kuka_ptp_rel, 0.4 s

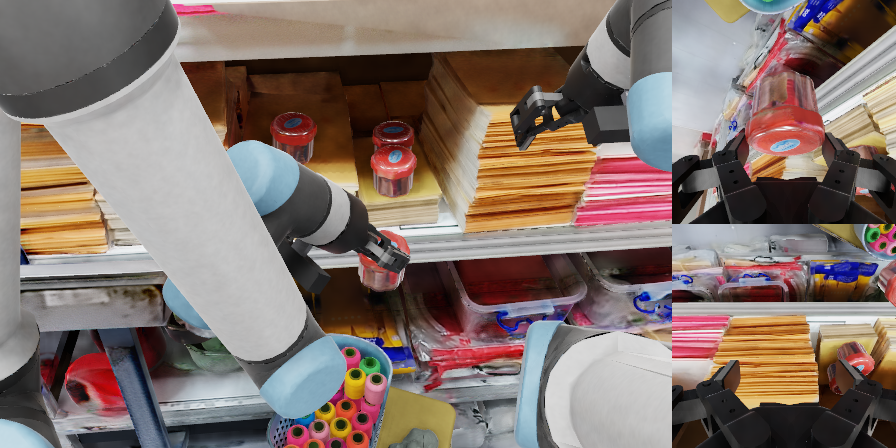R joints -202 -131 142 -128 -81 163, 347 -262 253, 47 -2 -88, 4 100 0, 85. L joints -243 -71 144 -207 -85 -181, 362 -56 94, 38 -57 -73, 85 52 4, 64. Camera -204 88 625, 75 -11 -65, -14 -99 0

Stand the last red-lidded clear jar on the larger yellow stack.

R: GRIP(85.0)
L: PTP_REL {A1 -4.45, A2 -7.35, A3 -8.51, A4 32.26, A5 20.32, A6 -33.06}
L: GRIP(23.7)
